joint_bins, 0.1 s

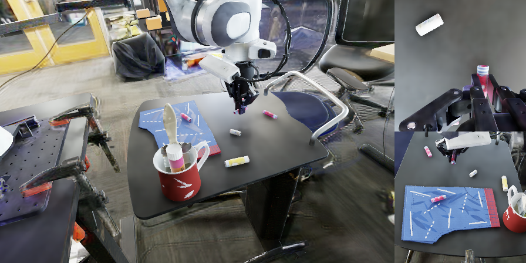R joints -5 54 13 -100 -24 153 11, 631 95 31, 2 -1 -100, -22 98 -1, 13. Camera 355 -441 414, 18 77 -61, 95 -30 -9

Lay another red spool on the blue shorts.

125 121 127 111 120 137 122 1
